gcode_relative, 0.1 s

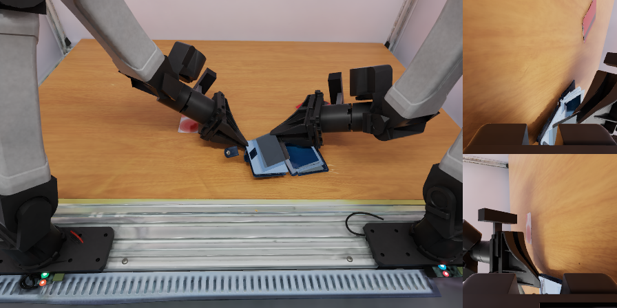R 234 -85 42, 35 87 -35, -4 -36 -93, 11. L 229 -14 22, -1 -82 -57, 4 -57 82, 4. Camera -196 31 425, 70 -3 -71, -3 -100 2

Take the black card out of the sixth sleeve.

T1 G91 G1 X0.4 Y0.0 Z-0.1 A0.0 B0.0 C0.0 S15.9
T2 G91 G1 X0.4 Y-0.1 Z0.0 A0.1 B-0.3 C0.1 S0.0
